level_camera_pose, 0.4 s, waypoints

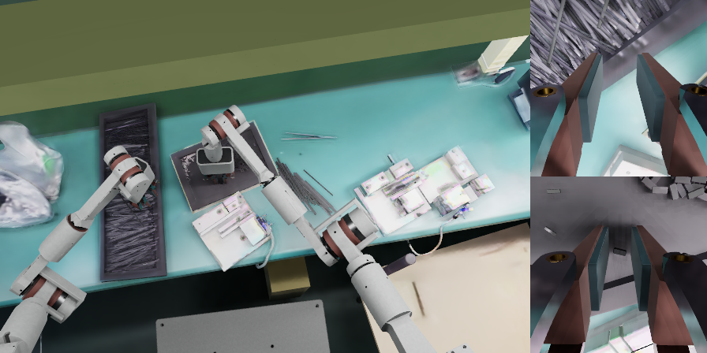R -112 1326 407, 0 100 0, 100 0 7, 15. L -290 1274 339, 0 100 -1, 48 0 88, 22. Camera 1342, 1 95 30, 100 -1 0
R472831352500600500600500507015 L427818335500600499548500588022

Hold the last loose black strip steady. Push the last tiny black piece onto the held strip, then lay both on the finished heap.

R472829352500600500600500507016 L429819335500600500547500588024
